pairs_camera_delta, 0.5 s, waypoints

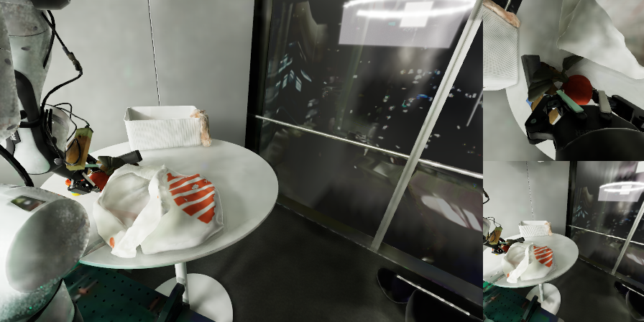R -503 73 796, 26 48 84, 17 83 -53, 66. Camera 488, 6 -89 -44

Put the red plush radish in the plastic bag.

position x=+5 y=-113 z=-9 rotation rx=+4.9 ry=-3.5 rz=+3.9 grip=-41
